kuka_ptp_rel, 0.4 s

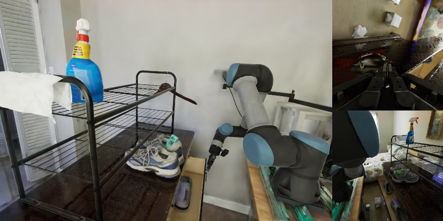R joints -251 -38 110 -118 -66 91, 343 -275 -179, 17 73 -66, -22 68 70, 1. Camera 308 691 447, 33 -91 -26, -94 -35 5

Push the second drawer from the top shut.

PTP_REL {A1 1.05, A2 1.88, A3 -2.58, A4 2.44, A5 4.02, A6 2.89}
GRIP(0.0)
